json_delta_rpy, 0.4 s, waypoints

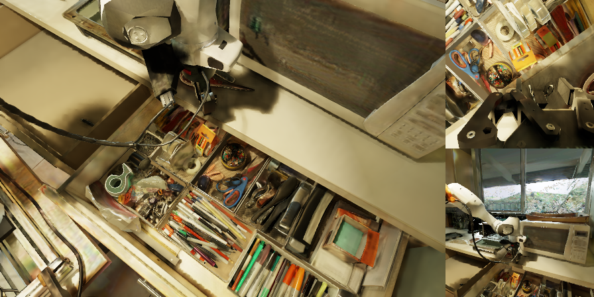R 572 -257 257, 0 0 -100, 52 86 0, 58. Camera 312 -543 757, 34 29 -89, 64 -77 0

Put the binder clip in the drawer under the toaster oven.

{"arm": {"position": {"x": -1.4, "y": 0.4, "z": -0.1}, "rotation": {"roll": 0.0, "pitch": 0.2, "yaw": 0.0}, "grip": 0.61}}
